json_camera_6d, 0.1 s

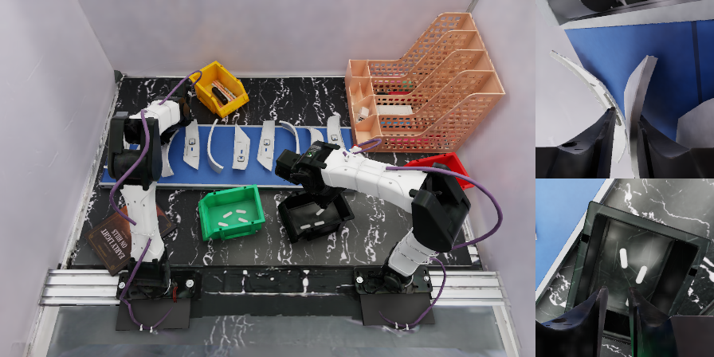R 151 47 925, 41 12 90, 60 71 -37, 17. L -377 -128 1084, -69 9 72, 61 62 50, 16. Camera 946, 1 -49 -87
{"right": {"position": [0.151, 0.047, 0.925], "rotation": [0.686, -0.692, -0.225, 0.598, 0.712, -0.367], "gripper": 0.017}, "left": {"position": [-0.377, -0.128, 1.084], "rotation": [0.404, -0.778, 0.481, 0.606, 0.621, 0.496], "gripper": 0.016}}

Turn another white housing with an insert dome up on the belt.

{"right": {"position": [0.154, 0.058, 0.948], "rotation": [0.694, -0.694, -0.191, 0.599, 0.704, -0.382], "gripper": 0.023}, "left": {"position": [-0.363, -0.131, 1.077], "rotation": [0.396, -0.786, 0.474, 0.597, 0.613, 0.517], "gripper": 0.017}}
